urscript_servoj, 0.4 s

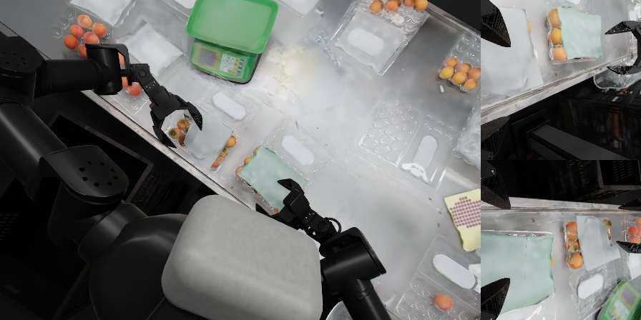R joints -20 -52 55 -135 -24 46 27, 252 15 109, 5 72 -70, 99 -10 -3, 92. L joints -41 85 -86 -87 32 -39 -60, 227 308 112, -20 -76 -62, -97 24 2, 92. Camera 146 31 1002, 15 12 -98, 63 -78 0
servoj([-0.3409, -0.9027, 0.9679, -2.3564, -0.4152, 0.7966, 0.4648]) # right
rq_move(0) # right
servoj([-0.7132, 1.4831, -1.4963, -1.5218, 0.5646, -0.6861, -1.0446]) # left
rq_move(0) # left

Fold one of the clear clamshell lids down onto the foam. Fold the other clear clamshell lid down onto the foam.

servoj([-0.3481, -0.8984, 0.9143, -2.3065, -0.4805, 0.8016, 0.4874]) # right
servoj([-0.7174, 1.4659, -1.4948, -1.4747, 0.6682, -0.6198, -1.0847]) # left
